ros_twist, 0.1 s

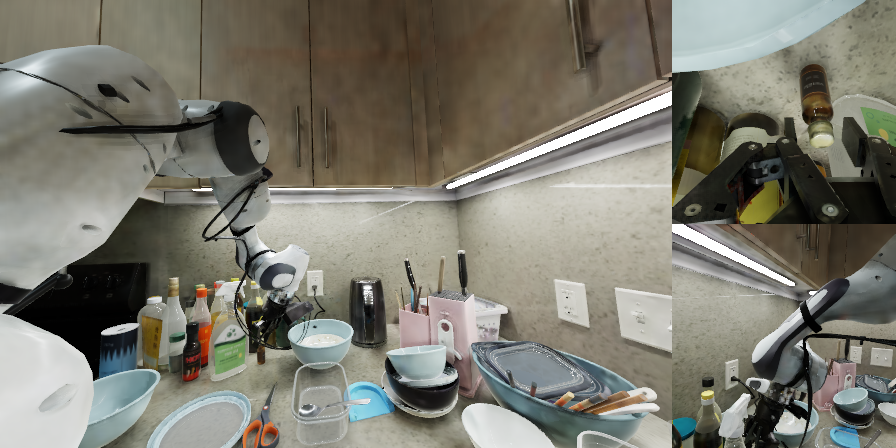R 545 365 69, -8 45 -89, -99 -17 1, 41. Camera 55 -248 403, 85 52 8, 53 -85 -3

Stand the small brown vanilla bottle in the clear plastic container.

twist: {linear: {x: -0.009, y: -0.006, z: 0.008}, angular: {x: 0.00, y: 0.00, z: 0.00}}
gripper: {position: 0.001}
